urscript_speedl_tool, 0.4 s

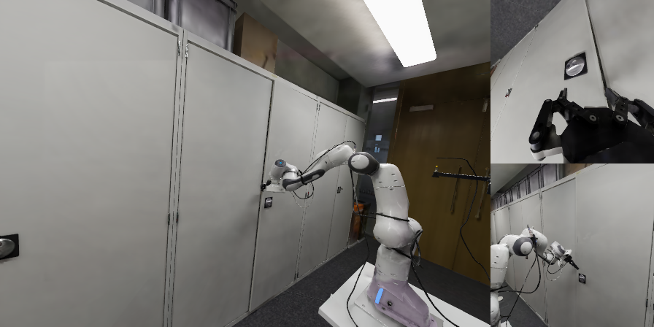R 212 315 1246, -5 73 68, -100 1 -9, 88. Camera 867, 1 9 100, 100 -9 0

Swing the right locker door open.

speedl(in_tool([0.000, 0.000, 0.000, 0.00, 0.00, 0.00]), a=5)
rq_move(0)
